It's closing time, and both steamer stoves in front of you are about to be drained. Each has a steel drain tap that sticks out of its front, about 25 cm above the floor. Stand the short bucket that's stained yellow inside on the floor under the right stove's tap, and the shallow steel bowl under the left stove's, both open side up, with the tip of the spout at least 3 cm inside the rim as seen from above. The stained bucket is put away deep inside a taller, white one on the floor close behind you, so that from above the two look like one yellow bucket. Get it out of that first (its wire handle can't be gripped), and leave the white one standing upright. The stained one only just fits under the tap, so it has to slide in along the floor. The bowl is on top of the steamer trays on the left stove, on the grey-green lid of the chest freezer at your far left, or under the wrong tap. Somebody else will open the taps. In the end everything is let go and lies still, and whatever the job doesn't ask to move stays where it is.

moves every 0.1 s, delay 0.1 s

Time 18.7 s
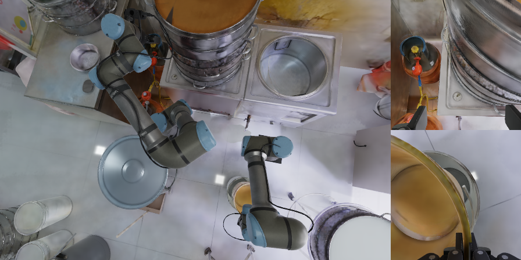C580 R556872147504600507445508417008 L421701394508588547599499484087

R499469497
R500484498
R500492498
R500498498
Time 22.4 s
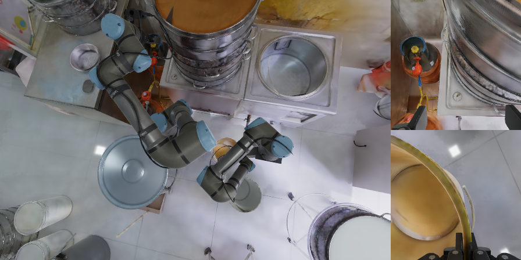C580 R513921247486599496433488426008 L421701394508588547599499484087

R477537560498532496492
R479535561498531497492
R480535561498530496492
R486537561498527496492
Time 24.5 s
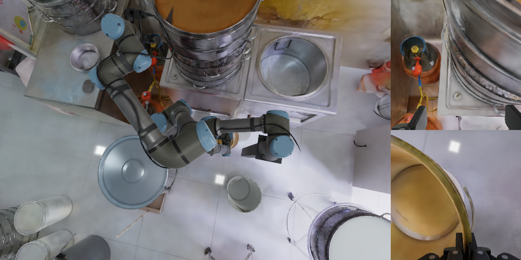C580 R505961301501600500400501490008 L421701394508588547599499484087

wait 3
R508501502
R515501504
R522502506
R523502506
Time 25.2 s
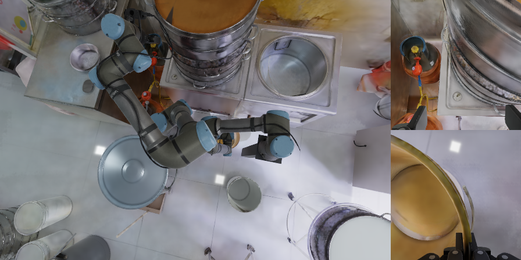C580 R509961302501600500400501490008 L421701394508588547599499484087

R524502507
R524501507
R523500507
R524500506501500499492
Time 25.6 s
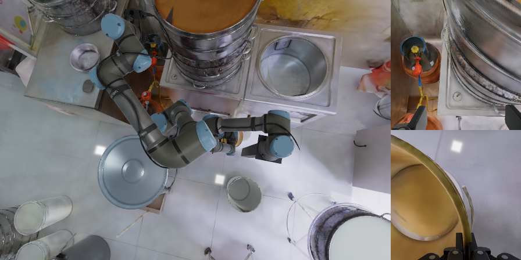C580 R518962304501600500400501490008 L421701394508588547599499484087

R524500507
R524501507
R523500507
R523500506500500499492
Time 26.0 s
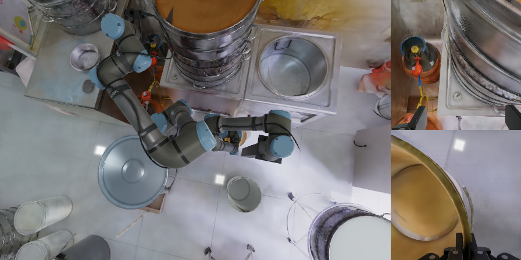C580 R526962306502600500401502490008 L421701394508588547599499484087

R524500507
R524501507
R522500506
R519500505
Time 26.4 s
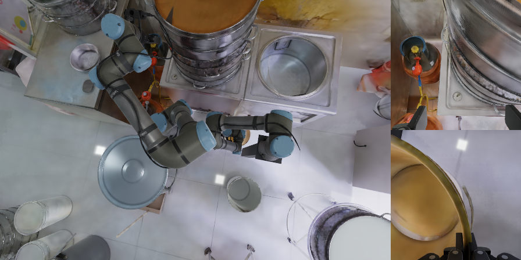C580 R534962309503600500401503490008 L421701394508588547599499484087

R511500504
R505500502
hold
hold
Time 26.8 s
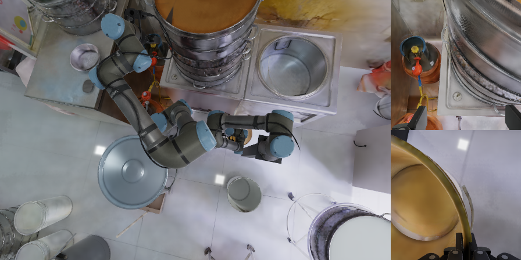C580 R538962310503600500401503490008 L421701394508588547599499484087

hold
R500501500
R500503500
R500503500500500499514
R500502500500500499507
R500501500500500499537
R497500500500500500528
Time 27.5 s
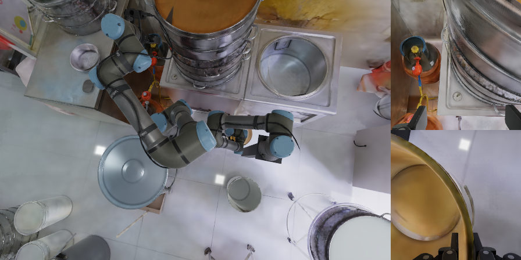C580 R539963310504600500401504490017 L421701394508588547599499484087

R498500500500500500528
R498500500500500501516
hold
hold
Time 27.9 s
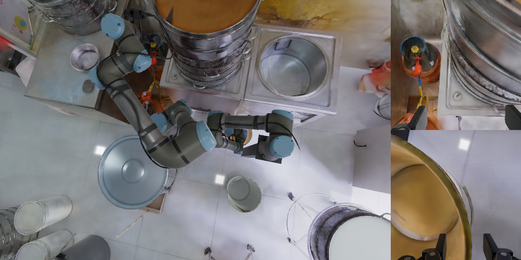C580 R538963310503600500401503490045 L421701394508588547599499484087

hold
hold
hold
hold
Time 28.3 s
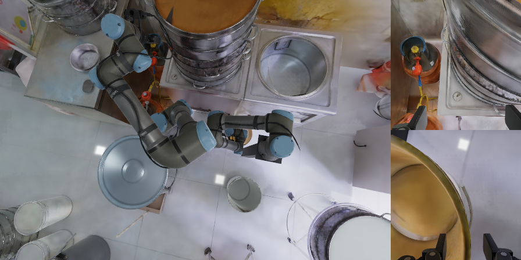C580 R538963310503600500401503490045 L421701394508588547599499484087

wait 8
R499489500 L494504501
R498478500 L488507502499500502500
R497460501 L478513504499501503500
R496451501 L472517506498501504500
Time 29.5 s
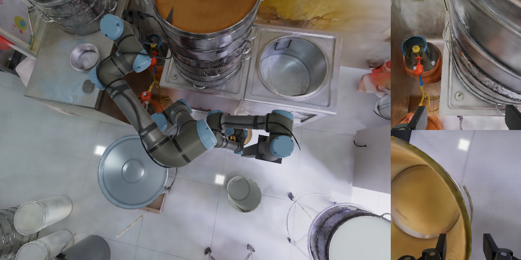C580 R538958310503600500401503490045 L419703394507588546599500484087

R500439504499502500500 L462523507498502505495
R504435507498503499500 L457525508498502506495
R509431512496505499500 L452528508498503507492
R513431514496505499500 L452529508497503506500
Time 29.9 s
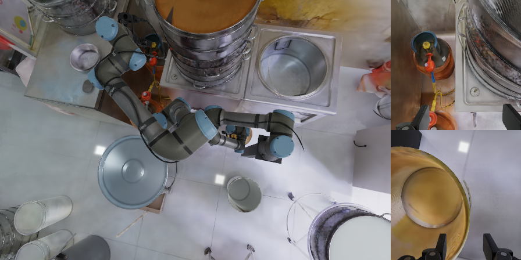C580 R539937312504600498400504493045 L405711397502590544598506482083

R517431516495506499500 L451529508497503506494
R519432516495506499500 L451529507497503506500
R521432517494506498500 L450529507498504507494
R523433516494506498500 L451529507497504507500
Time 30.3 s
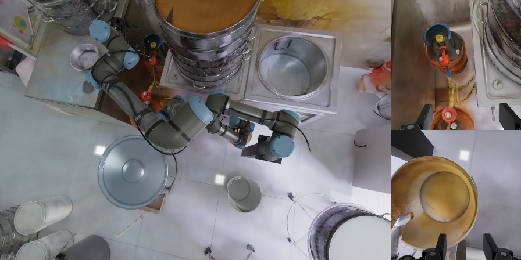C580 R546912317506599492400506500045 L387721399497591541596514477077

R523432516494505498505 L451529507497504506494
R524433515495505498505 L451529507497504506500
R525432515495505498505 L450529506497505506495
R526433514496505498500 L450528507497505507500
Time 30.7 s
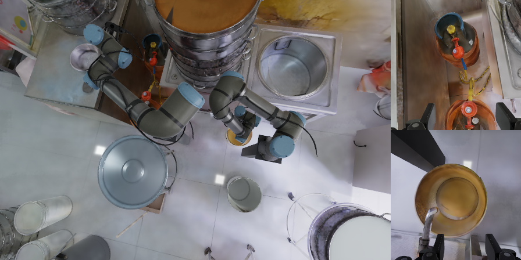C580 R555887323508598484401509506050 L369732402491592538594521471070

R527433513496505499500 L451528506497505506495
R527434511497505499500 L451528506498505506500
R528434511497505500500 L451529506497505506494
R529434511498504500500 L451529506497505507500
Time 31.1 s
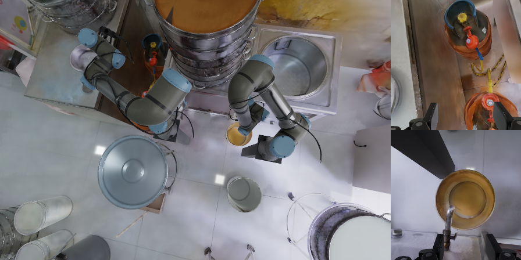C580 R565863327509597478401511512051 L351742404486592536589527464066

R531434511498504501500 L450528507497505507494
R532435511499504501500 L450527506498505507500
R533436510501503501505 L450527507497505507494
R534436510502503501505 L450527506497505507500
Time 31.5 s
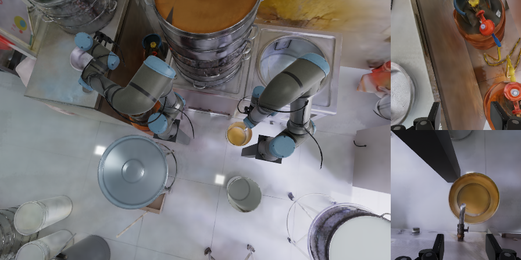C580 R576839331507597476402511517051 L333752407481592534584533458060

R536437507504503502505 L449527507497505507494
R536437507505503502500 L449527506498505507500
R537438504508502502500 L450527506497505507494
R537438504509502502500 L450527506497505507500
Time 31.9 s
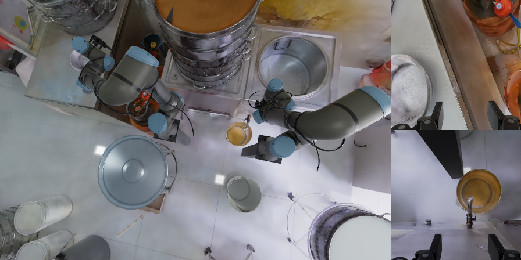C580 R590816334504598480403508521056 L315762409474591532578539451054

R538438502510502502500 L451526506497505507494
R538439500510502502500 L453525506498505507500
R535445499509502501500 L461521505498504506500
R531451498508502501500 L467518504498503505500
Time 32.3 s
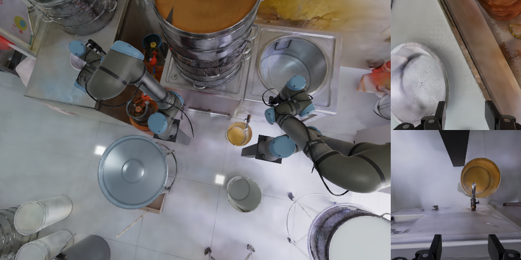C580 R603793335501600492403503524056 L297771411468590531571544445048

R522464499506502500500 L476513503498502504500
R516473498505502500500 L481510502499502503500
R508488499 L490505501
R504495500 L496502500
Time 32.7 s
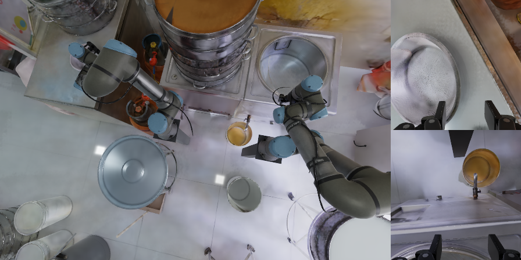C580 R611781334500600500404500527056 L289776412465589530567546442048

hold
hold
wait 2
L494508502
L489516504
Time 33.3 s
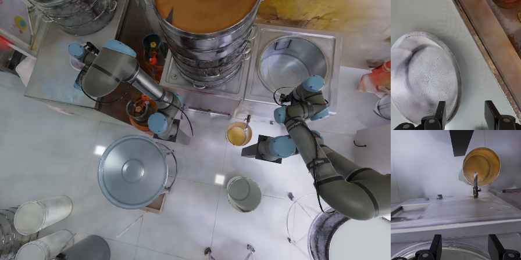C580 R612780334500600500404500527056 L288776413465589530567546442048

L482526506
L480530507
L481533509
L484532510
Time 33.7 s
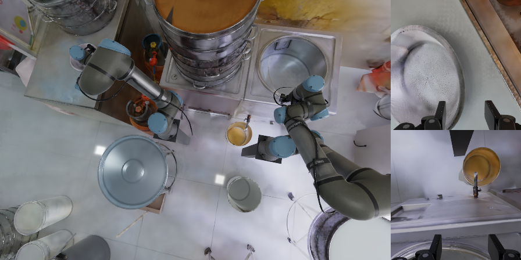C580 R612780334500600500404500527056 L282786415465589530567546442048

L487530510
L489528510
L491525509
L491522508
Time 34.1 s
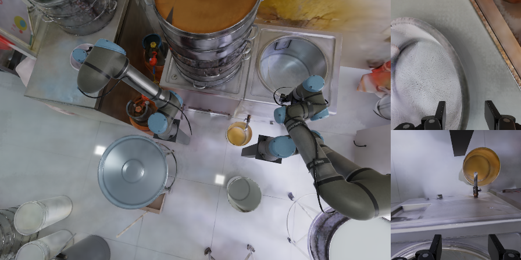C580 R612780334500600500404500527056 L277796418465589530567546442048

L492519507
L493517506
L496511504500500500480
L498505502500500500480
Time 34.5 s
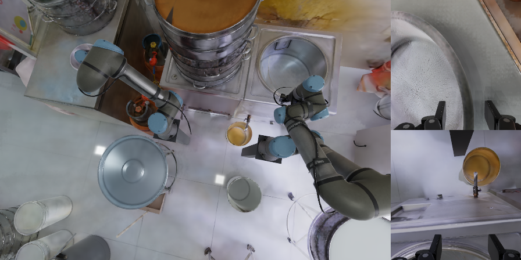C580 R612780334500600500404500527056 L275803420465589530567546442048

L500500501500500500462
L500500501500500500476
L500500501500500500472
L500500500500500500485
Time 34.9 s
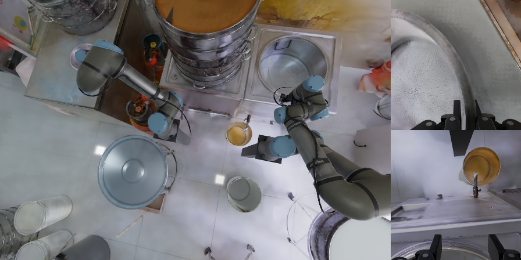C580 R612780334500600500404500527056 L274804421465589530567546442013

L501501499500500500488
L501501499500500500489
L501501499500500500490
hold
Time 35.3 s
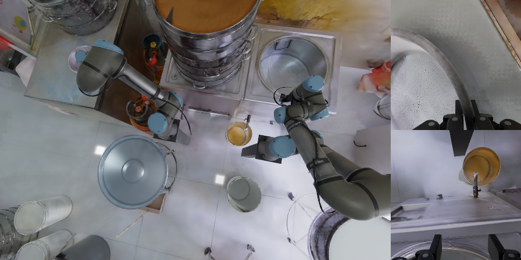C580 R612780334500600500404500527056 L274804421465588531567547442010

hold
L500491500
L500481500
L500466499
L501457499
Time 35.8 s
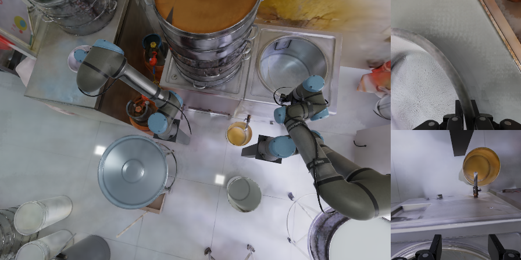C580 R612780334500600500404500527056 L275799421465589530567546442010

L512451494500498500490
L522449489500496500490
L539453481500494500490
L548459476500493501490
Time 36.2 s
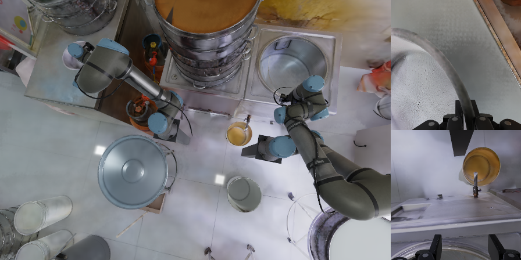C580 R612780334500600500404500527056 L280784418465589529569546444010

L557469472500492501490
L559475471500491501490
L561482470500491500490
L561484470500491500490
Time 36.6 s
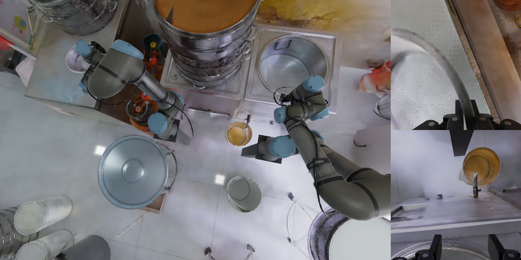C580 R612780334500600500404500527056 L304773406461589524575546452010

L562488470500491500490
L563489470501491501490
L564492470501492501490
L563492470500492501490
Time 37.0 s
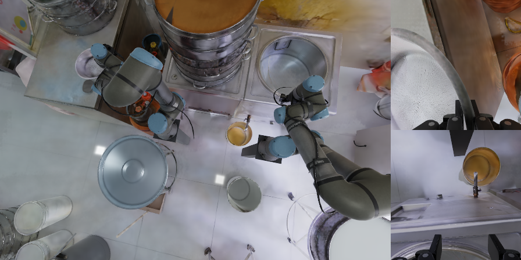C580 R612780334500600500404500527056 L324770397459589520580546460010

L563494470500493500490
L563495469500493500490
L564496469500494500490
L564496470500494501490
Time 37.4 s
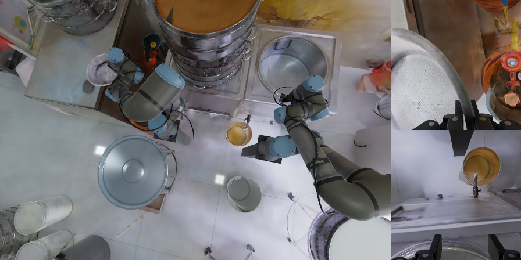C580 R612780334500600500404500527056 L348768385458589517583545468010

L564496471500495501490
L564497471501495501490
L564498472500497500490
L563499472500498500490
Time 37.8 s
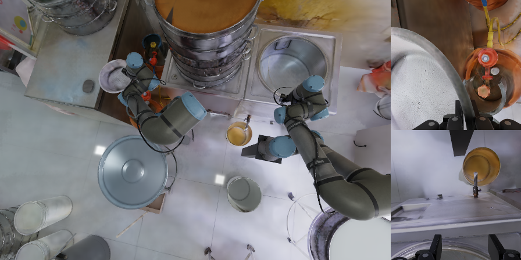C580 R612780334500600500404500527056 L372767375456589514585546473010

L557499475
L550499478
L536499485
L526499489
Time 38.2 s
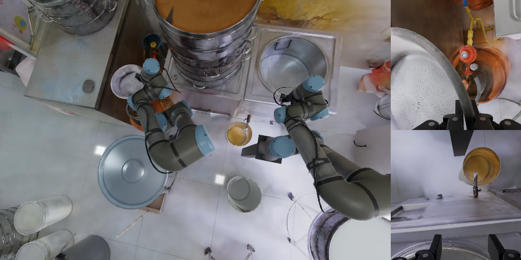C580 R612780334500600500404500527056 L392767366456589513585546474010

L512500495
L505500497
hold
hold
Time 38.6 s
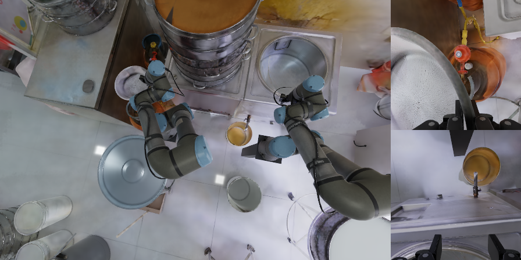C580 R612780334500600500404500527056 L397767364456589513585546474010

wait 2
L510500496
L520500492
L538500486501502500490
L548500482501503500490
L561500478500505500490
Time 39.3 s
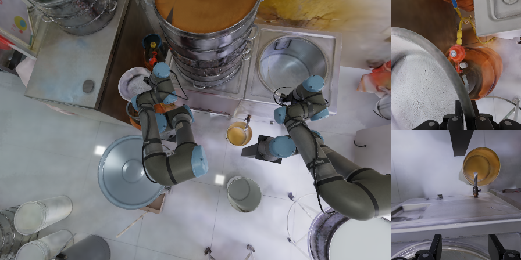C580 R612780334500600500404500527056 L406767361456589514585546473010

L566500477500505500490
L570500478501506501490
L571502479501505501490
L571503479500504501490
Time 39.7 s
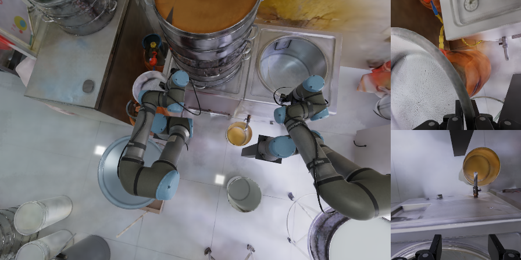C580 R612780334500600500404500527056 L430768352457589517583546468010

L571504479
L570508478500499500490
L570511478500497500490
L568517477499495500490
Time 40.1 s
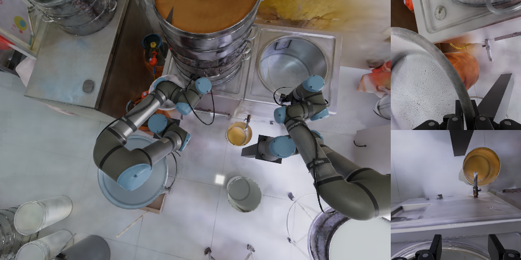C580 R612780334500600500404500527056 L456770345457588518582547467010

L567521476499493499490
L564530477499492499490
L562536479500492499490
L556546484500495500490
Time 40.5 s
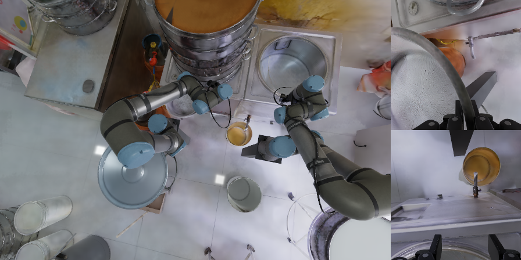C580 R612780334500600500404500527056 L481779337456589513585546473010

L552551487
L542559492
L536563494501501500490
L525569495
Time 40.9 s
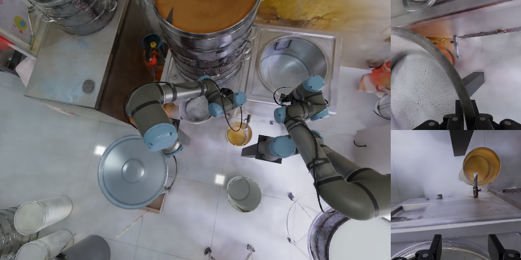C580 R612780334500600500404500527056 L498798332456589512586546476010

L519571494
L510574494500499500490
L506575493499498500490
L503574493
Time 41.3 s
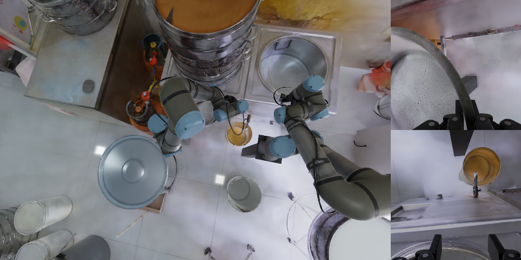C580 R612780334500600500404500527056 L505824331456589513586546477010

L501574493500498500490
L500574493500498500490
L498575494
L497575494500498500490
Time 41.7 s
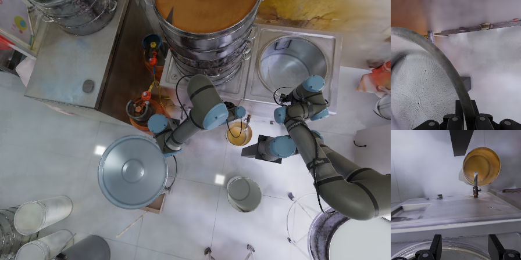C580 R612780334500600500404500527056 L505851329455589511586546479010

L496574494
L495574493
L495574493499499500490
L494575494
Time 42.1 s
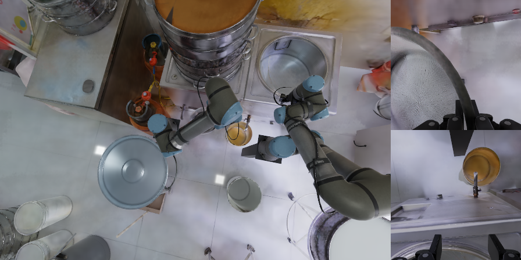C580 R612780334500600500404500527056 L504879327455589511587546480010

L493574494
L492574495
L492574495
L492575495
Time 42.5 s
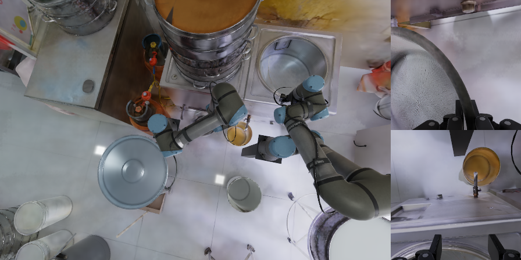C580 R612780334500600500404500527056 L501906325455589510587546480010

L491575495
L489574496500501501490
L489574497
L487574499500503500490
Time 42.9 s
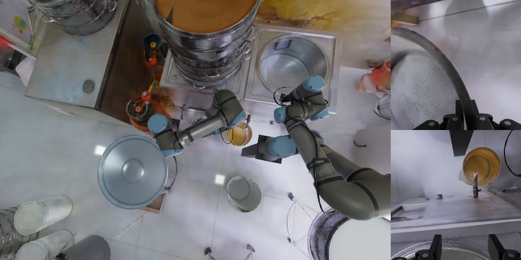C580 R612780334500600500404500527056 L498933323455589510586546480010

L487574499500503500490
L484573502500505500490
L483572503500505500490
L478571508500508499490
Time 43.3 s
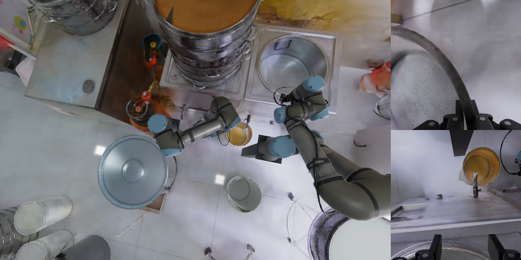C580 R612780334500600500404500527056 L494960324455589512585546476010

L476570512500509499490
L468564519500511499490
L462559522500511500490
L455550523499508500490
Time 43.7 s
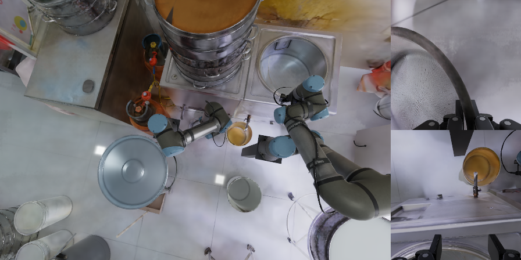C580 R612780334500600500404500527056 L484985329458589517583545466010

L452544520499504500490
L449536519499500500490
L449532518499497500490
L452529521500496500490
